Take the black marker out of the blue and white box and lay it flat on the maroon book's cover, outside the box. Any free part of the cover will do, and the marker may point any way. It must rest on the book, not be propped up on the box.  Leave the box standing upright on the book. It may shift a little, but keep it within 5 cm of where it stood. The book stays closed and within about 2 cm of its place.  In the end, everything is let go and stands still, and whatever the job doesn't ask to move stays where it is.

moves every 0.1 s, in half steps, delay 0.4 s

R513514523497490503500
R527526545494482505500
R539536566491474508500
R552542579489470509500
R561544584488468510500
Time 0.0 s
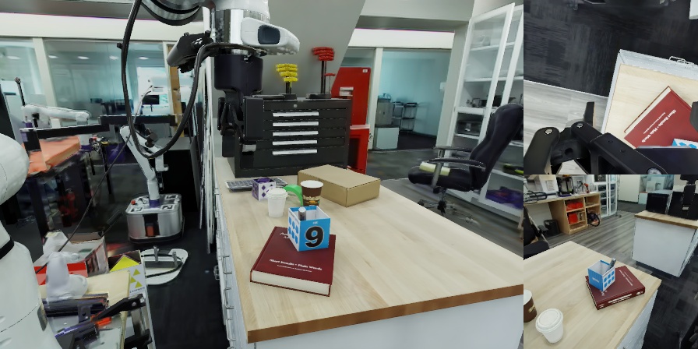C517 R490532363494600495459502591088e384448322

R566544580488468510500
R567542582488466510500
R567542582488466510500
R567540582488466510500
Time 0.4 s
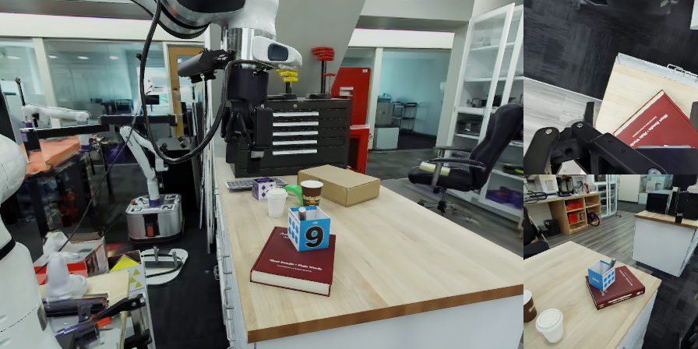C517 R493538373491599490448504586088e393446326

R567540582488466510500
R566540583488466510500
R564538582488468510500
R562538581489468512500
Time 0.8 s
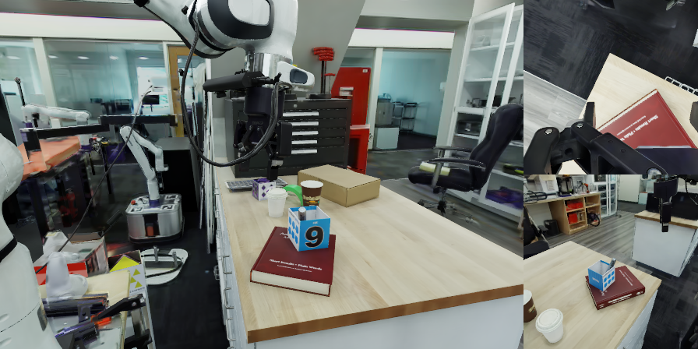C517 R499545384488598483436505576088e408445334

R560536580487468513500
R558534577487468513500
R559534578485466513500
R559536581485466513500
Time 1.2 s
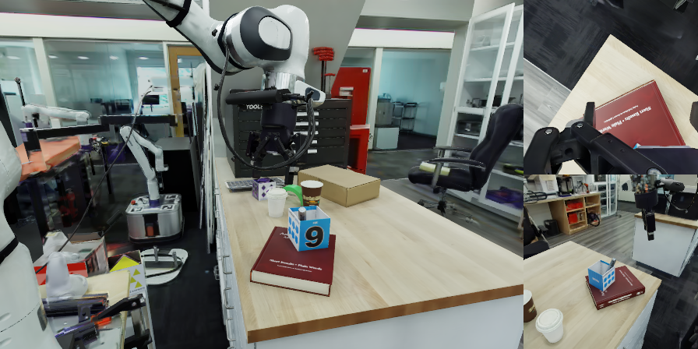C517 R507552395488597477425506565088e422447343

R559536581486468511500
R559536581486468511500
R559536581486468511500
R556534575486470511500
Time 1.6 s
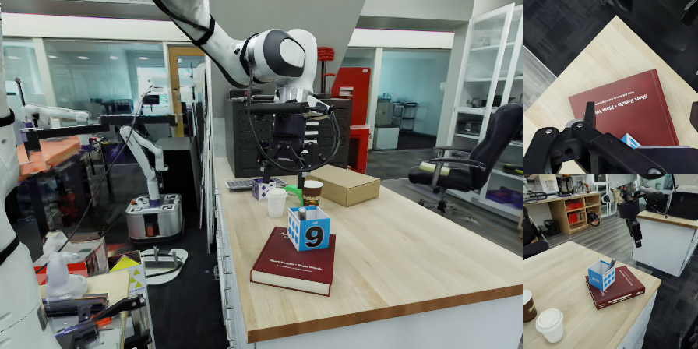C517 R513558406487594470415505552088e435453352

R547524560489478509500
R542518551491482508500
R538512544491482508500
R534506539492484506500
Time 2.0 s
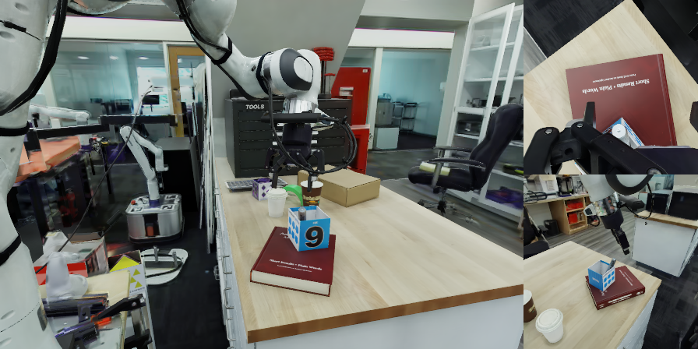C517 R519564417488592463408504539088e445462361

R532506536494486505500
R527504533494488505500
R523504525494488505500
R521502522495490504500
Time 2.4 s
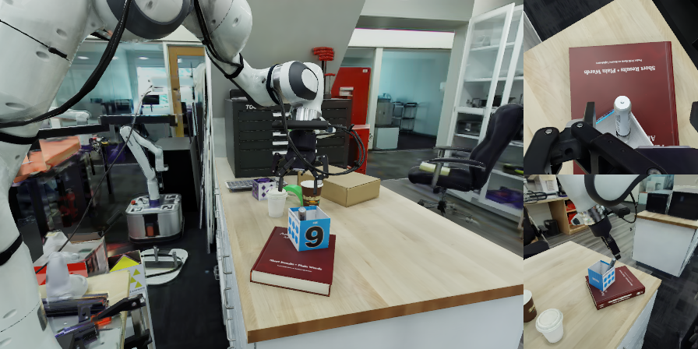C517 R523568424488590458405502531088e452470368

R519500520495490504500
R518500519495490504500
R517498517494492502500
R514496514496494501500
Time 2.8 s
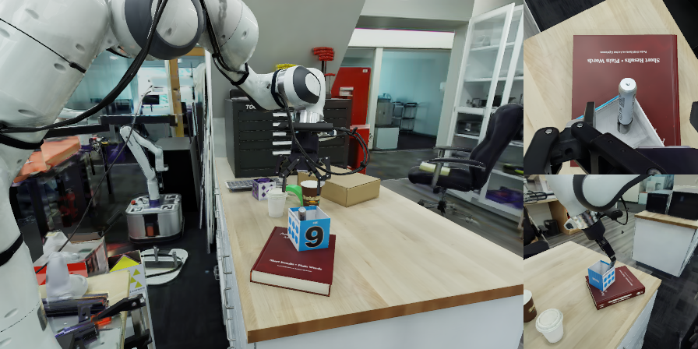C517 R526570427489589457404501526088e455476372

R510494510496496501500
R509492505
R510490502
R508490501
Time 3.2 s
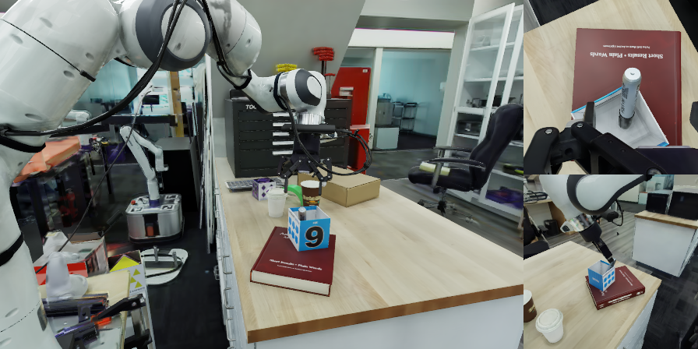C517 R527571430489589455403500524088e456479374

R506490501
R504492502
R503496503
hold
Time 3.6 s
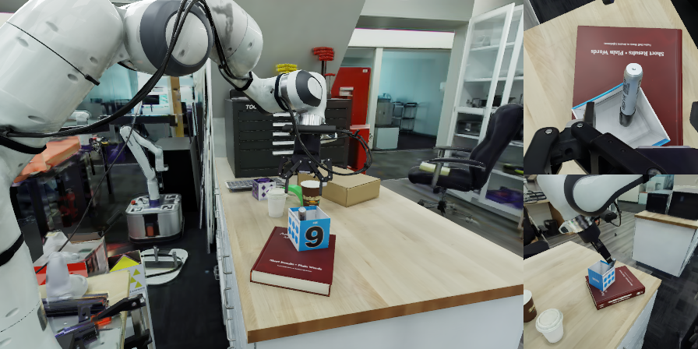C517 R528571430489589455403500523088e457481375

hold
hold
hold
hold
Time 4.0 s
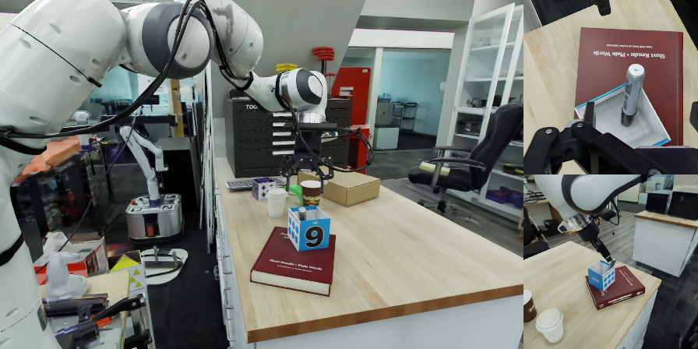C517 R528570430489588454403500522088e457481376

hold
R496516483
R493534467
R491550451500498500500
R490562441
R490552446
R486538455
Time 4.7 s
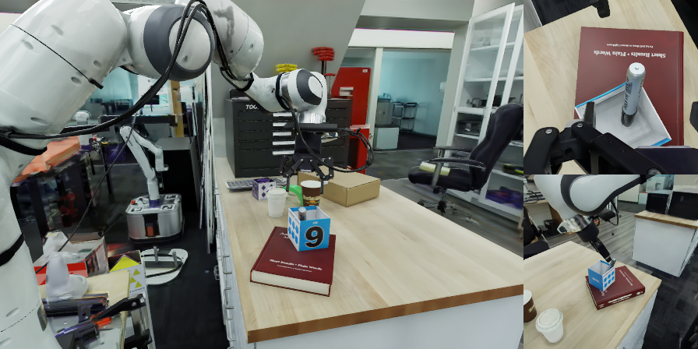C517 R528572430489588453403499522088e457482375

R486518467505498496500
R489506478505498496500
R489496483505500496460
R491494486505500496460
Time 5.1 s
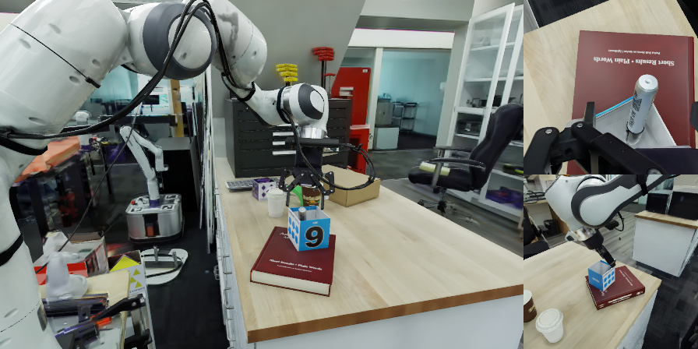C517 R528581424488587452402498522088e458481374

R494494487505500496460
R495496488505500496460
R495498488505500496460
R493500488503500497460
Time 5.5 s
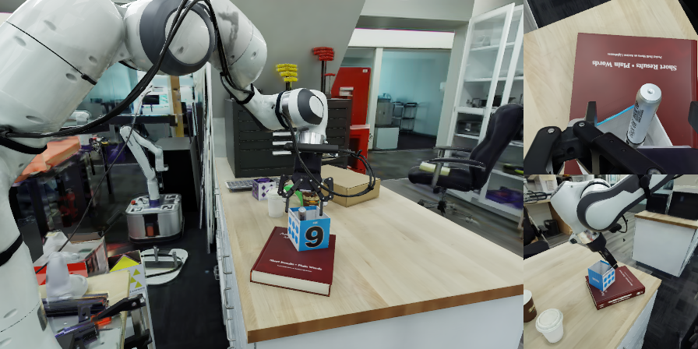C517 R527582422488587452402498521077e458480373

R489504486502500499460
R487508487500500500461
R488510492498502501470
R493510498498502501479
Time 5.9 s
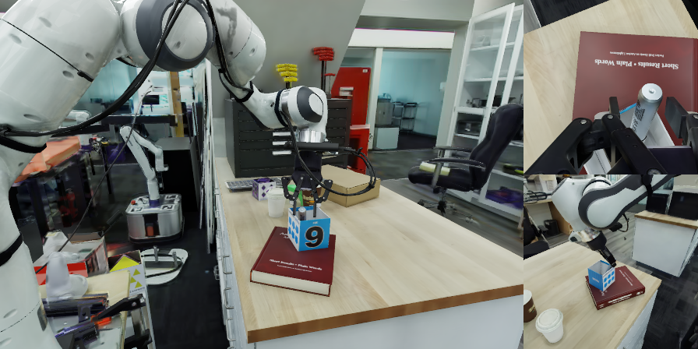C517 R528581422490588454402500521040e457478372

R496508498498502501480
R497508500498502501480
R498508501
R498508501
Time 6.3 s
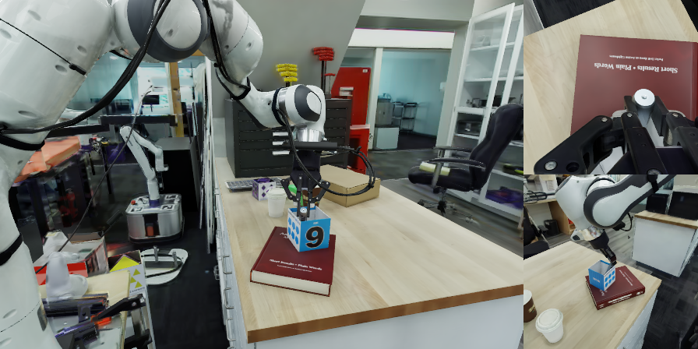C517 R527581421491588454402500520021e456476371

R498508501
R498508501
R500478497504500502490
R501448494510496502490
R505426483525490503490
R510404474538484502490
R512404467547480500490
R508412460551478499490
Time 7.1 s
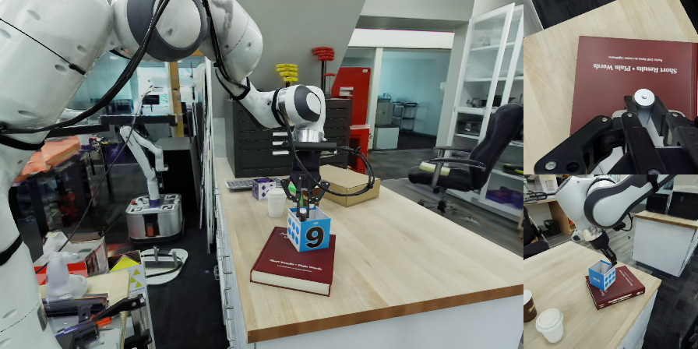C517 R526581421490589455402500521021e455474369

R501426460553474498490
R497438461553474498490
R491454474537478498490
R490464488522484495490
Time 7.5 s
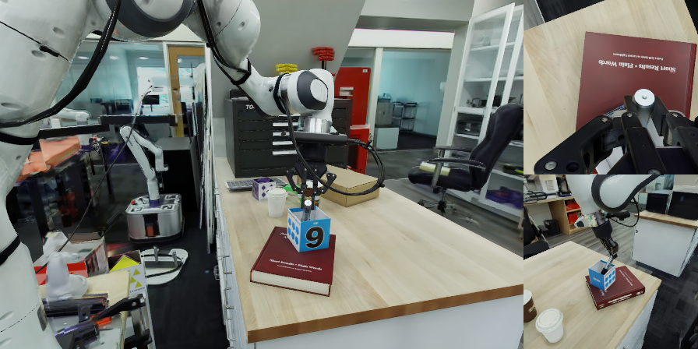C517 R530571417490595472401495516021e451466361

R490472503512488495490
R490478516507490496490
R494478518507490496490
R500478516506490495490
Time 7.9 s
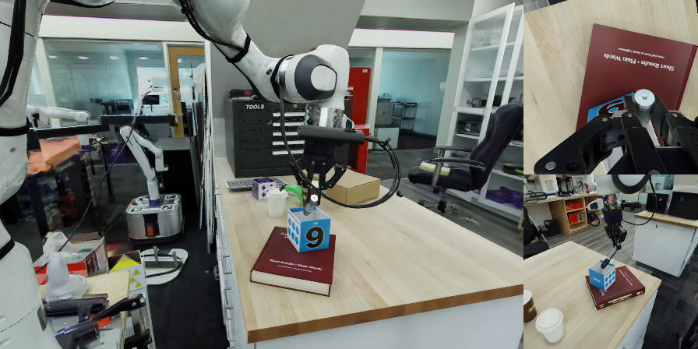C517 R531566410491599490401492508021e446458352

R502478509505492496490
R503482503
R502490499
hold
